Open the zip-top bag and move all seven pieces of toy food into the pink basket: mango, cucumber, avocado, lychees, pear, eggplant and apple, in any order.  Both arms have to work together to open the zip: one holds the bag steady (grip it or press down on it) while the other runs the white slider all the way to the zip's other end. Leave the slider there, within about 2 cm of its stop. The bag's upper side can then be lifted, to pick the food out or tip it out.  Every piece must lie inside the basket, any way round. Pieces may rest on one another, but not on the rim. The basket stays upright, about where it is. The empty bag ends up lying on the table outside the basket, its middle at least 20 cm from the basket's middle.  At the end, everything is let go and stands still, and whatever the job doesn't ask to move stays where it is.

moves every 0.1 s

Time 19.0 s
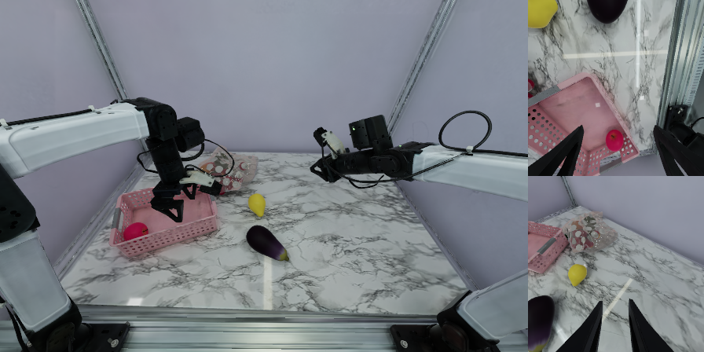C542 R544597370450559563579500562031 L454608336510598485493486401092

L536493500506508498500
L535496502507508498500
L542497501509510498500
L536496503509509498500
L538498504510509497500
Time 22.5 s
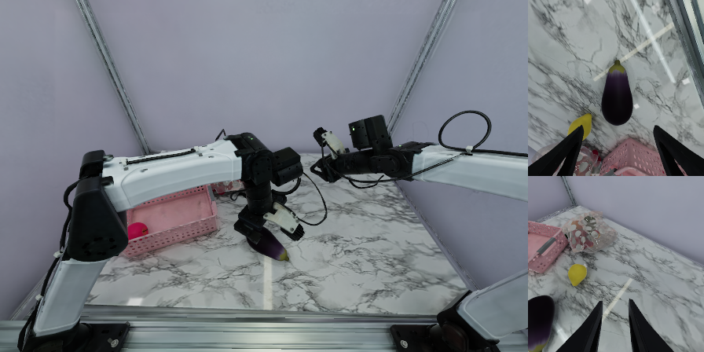C542 R544598370450560563579500562031 L505618328511599505445511417092

L498499499
L497499498
L497499498
L497499498
L498498499
L499496499
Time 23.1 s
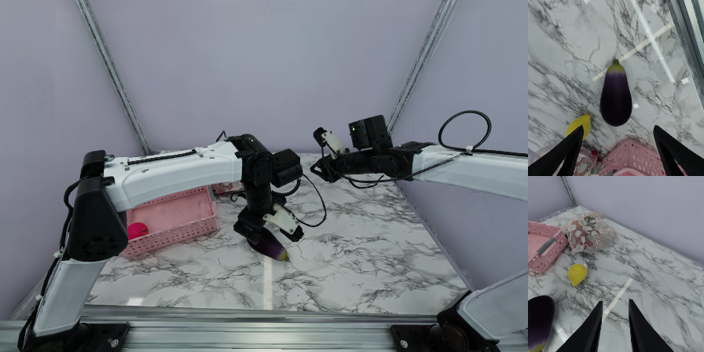C542 R544598370450560563579500562031 L505619327511599505445510417092

L500495500
L499496500
L499497500
L499499500
hold
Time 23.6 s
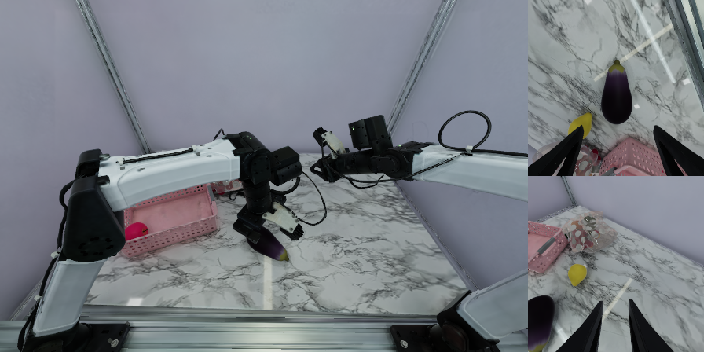C542 R544598370450560563579500562031 L505617327512599505445511417092

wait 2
L499506501
L499510502
L499520505
L500527509
L502532511
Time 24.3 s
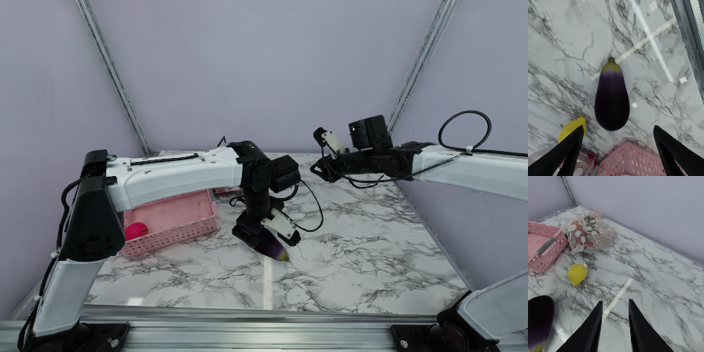C542 R544598370450560563579500562030 L503624327508600503445507417092

L504533513
L507521512502500496500
L509520511502500496500
L510519509502500497500
L507524508
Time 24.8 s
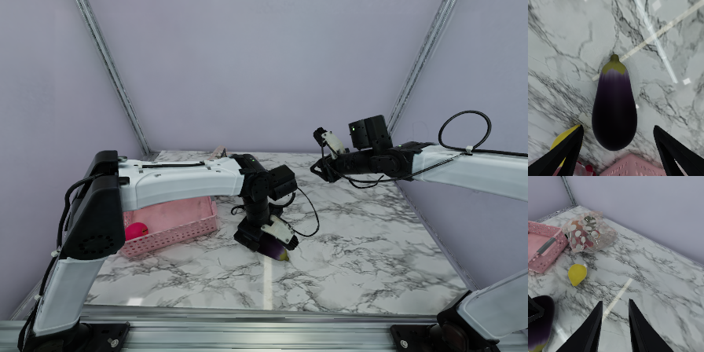C542 R544598370450560563579500562030 L504631329510599505445510417092

L505521507
L504522506
L503523506
L502525505
L501527504
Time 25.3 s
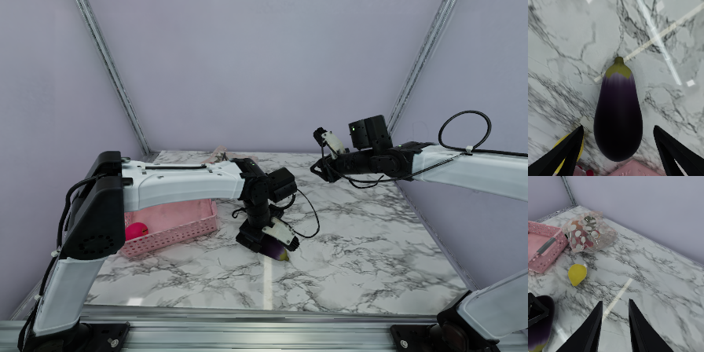C542 R544598370450560563579500562030 L505633330513599506445513417092

L501527504
L501529504498500502500
L500531504498500503500
L499529503498500503495
L499525503498500503495
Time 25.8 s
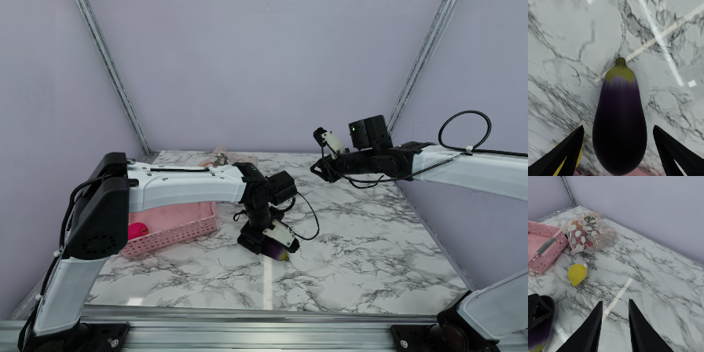C542 R544598370450560563579500562030 L506636330514599507445513417089

L499522503498500503492
L499520503498500503492
L499520503498500503492
L499520503498500503492
L499518503498500502492
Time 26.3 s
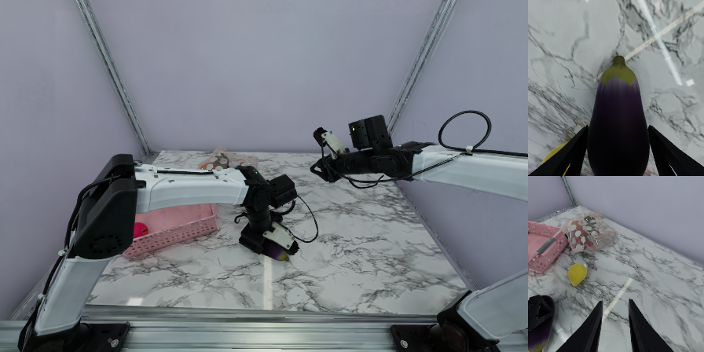C542 R544598370450560563579500562030 L505640330511599505445511417076

L500510502499500501492
L501501502500500499492
L502497500500500499492
L502497499500501499492
L502497499500500499492
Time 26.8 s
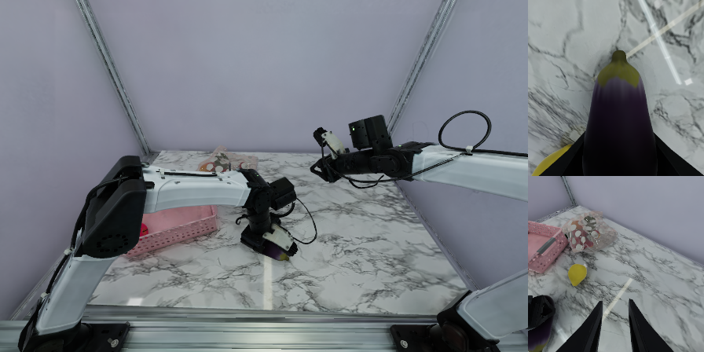C542 R544598370450560563579500562030 L505642331510599505445510417064

L501497499500500499492
L501497499500500499492
L501497499500500499495
L501497499500500499495
L501497499500500500506
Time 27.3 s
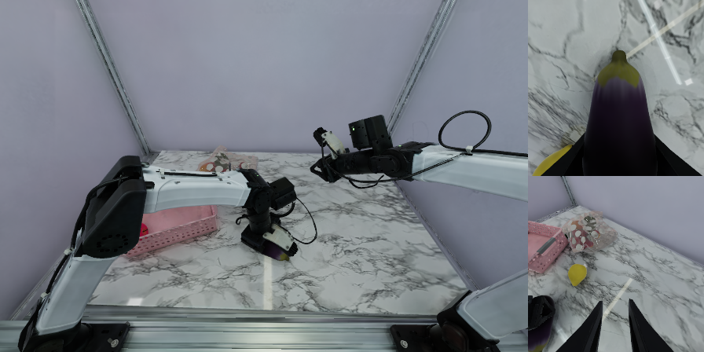C542 R544598370450560563579500562030 L505642331511599505445510417063

L501498499
L501497500
L501498500
L500498500
L501498500
L501498500
L501498500
L501498500
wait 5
L499494499
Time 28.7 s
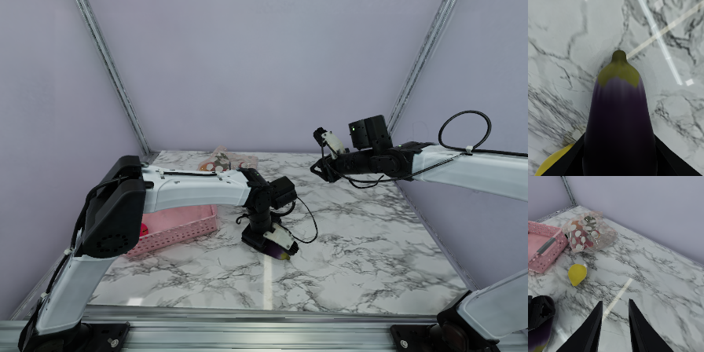C542 R544598370450560563579500562030 L506642331511599505445510417063

L499488499
L499474499
L499462499
L497447499
L495438497
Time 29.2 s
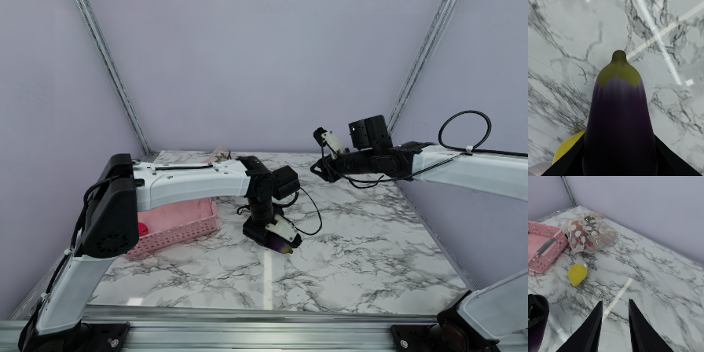C542 R544598370450560563579500562030 L507634332512599505445511417063

L486437497499498501500
L477442497499497502500
L461460499498493504500
L450471505498489503500
L453480508499489502500
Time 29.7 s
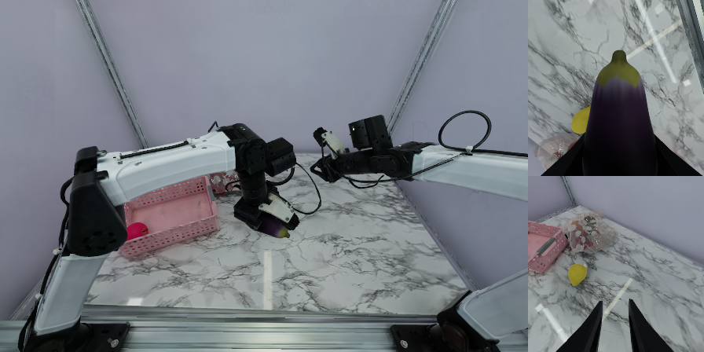C542 R544598370450560563579500562030 L500614333512599506449512415063

L451489510499487502500
L454496511499486501500
L451502511499485501500
L463501511501487500500
L464497514502487498500
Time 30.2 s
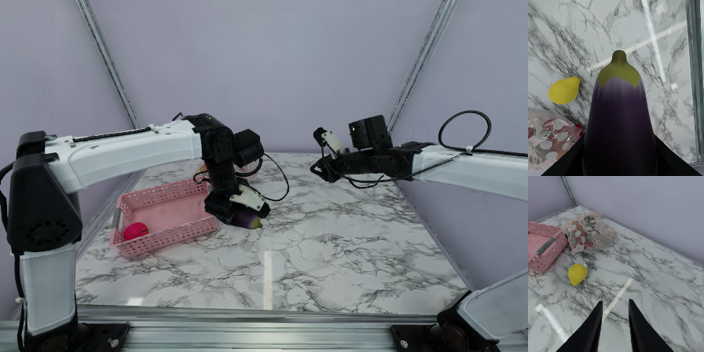C542 R544598370450560563579500562030 L484613335507600504460507408063

L465496515503487498500
L457500515502486499500
L463500514502488499500
L462500514503488499500
L462500513503487499500
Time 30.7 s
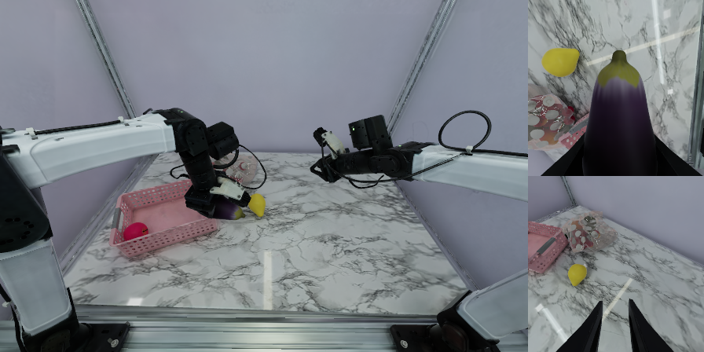C542 R544598370450560563579500562030 L470611340508599506474508404063

L456502513502486500500
L463501512502488500500
L462501513502488500500
L461502512502488500500
L455503512502486501500
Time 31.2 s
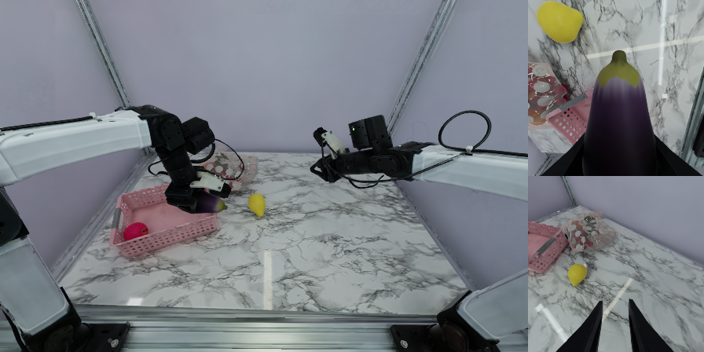C542 R544598370450560563579500562030 L455610344507599508489509401063

L451502514502485501500
L451501513502486501500
L451503513502486501500
L461504509502490501500
L461504509501491501500
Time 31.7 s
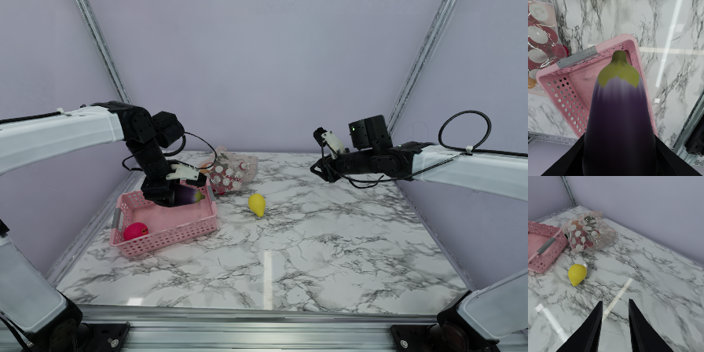C542 R544598370450560563579500562030 L438610349506599510508509401063

L460504510502491501500
L454504512501489501500
L461504508501491501500
L462504508501491501500
L462504507501491501500
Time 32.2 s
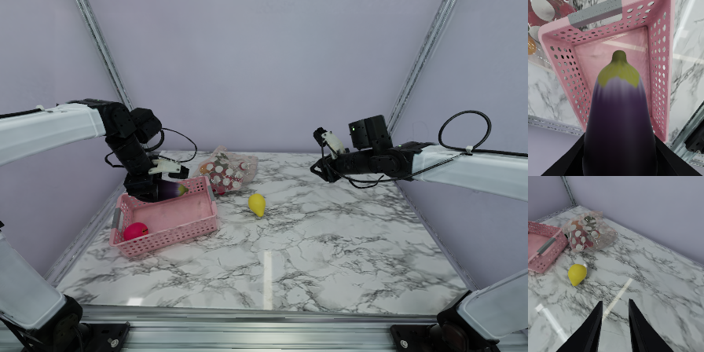C542 R544598370450560563579500562030 L426610353504599511520510403063

L457504508501490501500
L454511509501489501500
L456518510501489501500
L469518507500493501500
L481530505500496501500
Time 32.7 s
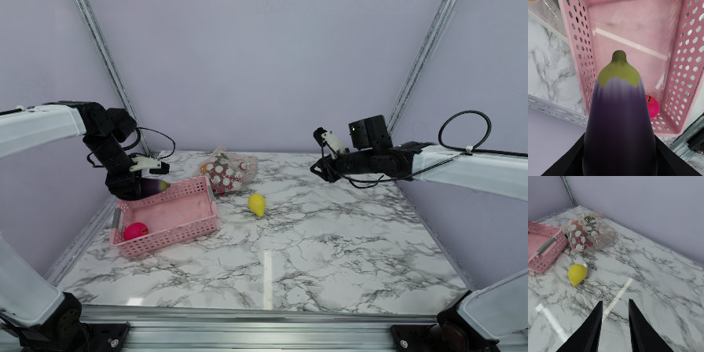C542 R544598370450560563579500562030 L409611357502599513535511407063

L490542505
L493542503
L494544505
L494541508
L495543507
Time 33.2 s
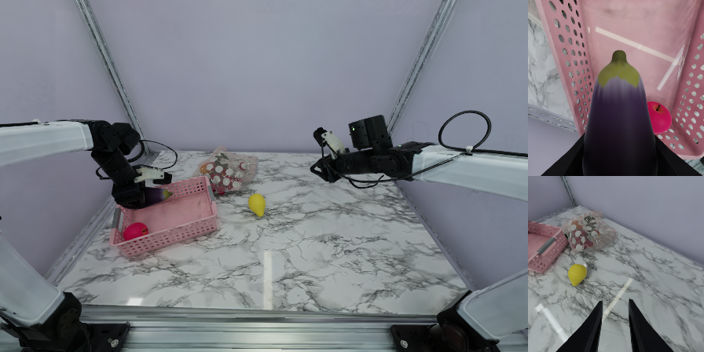C542 R544598370450560563579500562030 L409623357502599513535511407063

L495542505
L495536506
L495531505
L495528503
L495523501
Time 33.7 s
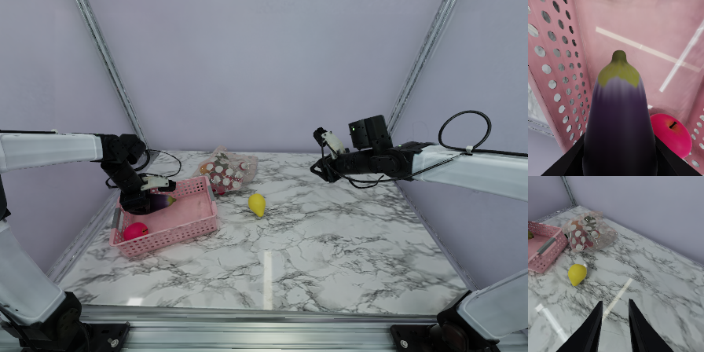C542 R544598370450560563579500562030 L409631359502599514535512407063

L495522499
L495522499
L495524497
L495525497497499501500
L495523496497499501500
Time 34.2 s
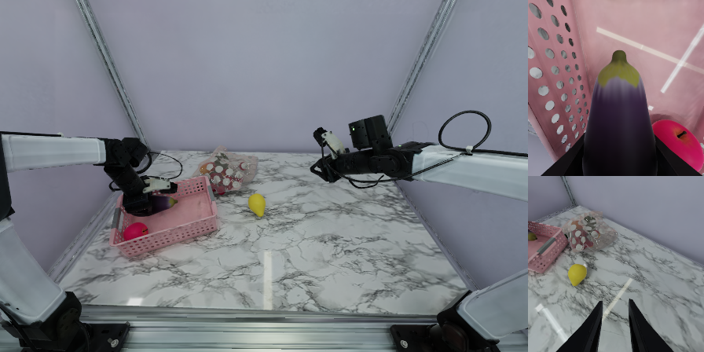C542 R544598370450560563579500562030 L409634360502599514535513407063

L495520497
L495518496
L495516495
L495516494497499501500
L495516494497499501500
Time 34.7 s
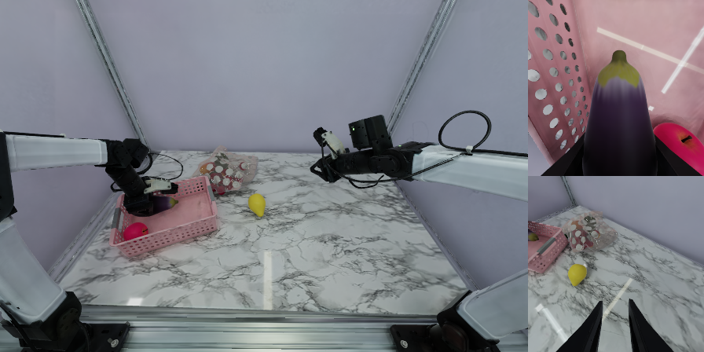C542 R544598370450560563579500562030 L409635360502599515535513407063

L495516494497499501500
L495514494497499501514
L496508497499499501511
L497502500500500501508
L498499501
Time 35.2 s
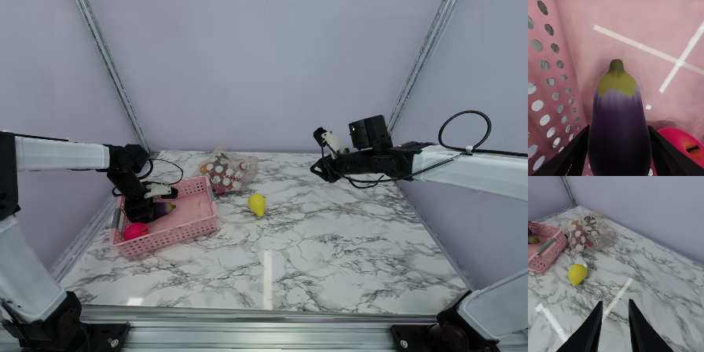C542 R544598370450560563579500562030 L408639359502599512536511407074

hold
hold
hold
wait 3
L500493499
L500487498
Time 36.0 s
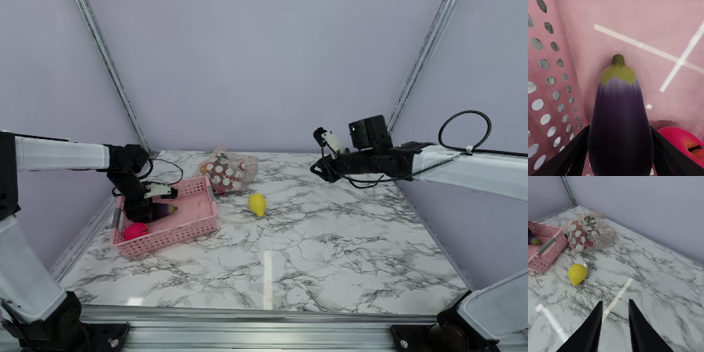C542 R544598370450560563579500562030 L407639359501599512535511407074

L500472497
L500458497
L500444498
L500437497503499499500
L500444493
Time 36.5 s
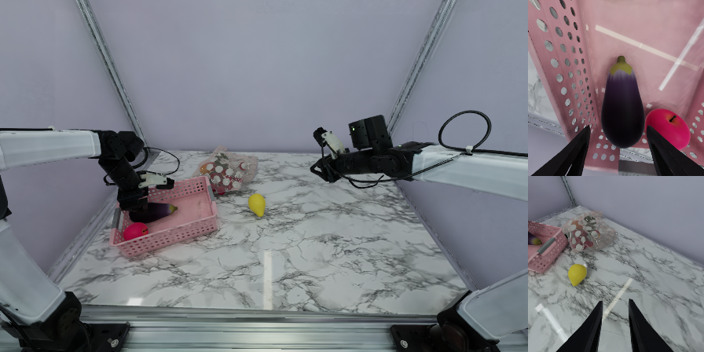C542 R544598370450560563579500562030 L407626359501599513535512407074

L501450494501498495500
L502455497500497492500
L503459508501494485500
R499500500 L506462518503493479500
R488501503501499500500 L509470524502492474500
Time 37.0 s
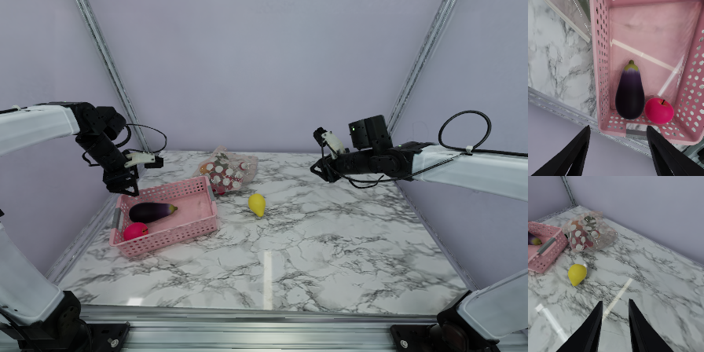C542 R544598370450560563579500562030 L405611363510598518542512410074

R477502506 L512479527501492471500
R464502510501498501500 L515484526500492472500
R454499513502497502500 L517485525501493473500
R455495513503498503500 L518484522502494476500
R456494515504499504500 L519486525502494477495
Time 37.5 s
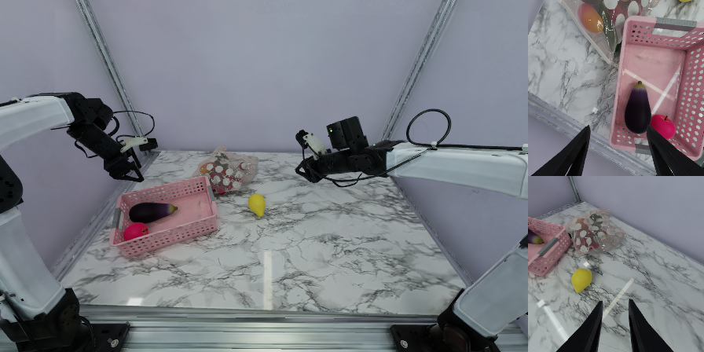C542 R532601374449561560576500565030 L406607373532592522552502415073

R456493515504500504500 L518489529502493478495
R453494516503500504500 L518491533502493478492
R463493513503500503500 L516493526502494481492
R463494512503500503500 L516493529503494481492
R462495512503500503500 L516492535504494480492
